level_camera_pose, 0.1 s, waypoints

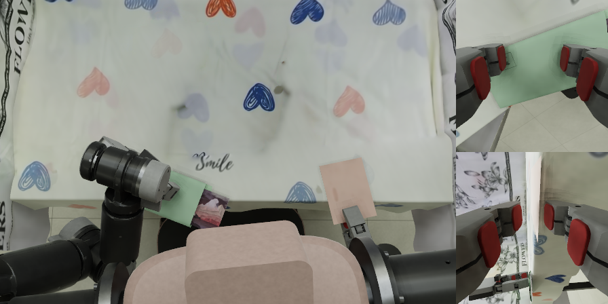R 280 1165 90, -26 8 96, 2 100 -7, 39. L -168 1151 171, 8 99 10, 74 1 -67, 90. Camera 1173, 0 98 19, 100 0 0
R570791272474508596502600493039 L458788293508599510574501433090

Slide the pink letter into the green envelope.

R570791272474508596502600492032
